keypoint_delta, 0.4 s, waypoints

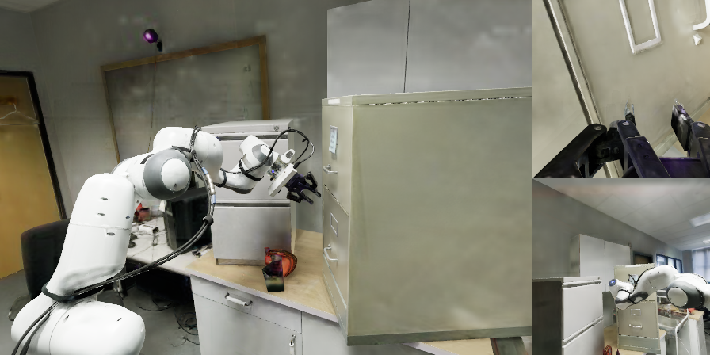R 171 349 1036, 75 67 -1, -64 72 27, 40. Camera 752, -1 24 97, 100 5 0

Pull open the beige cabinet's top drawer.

R472440417515471520517489492
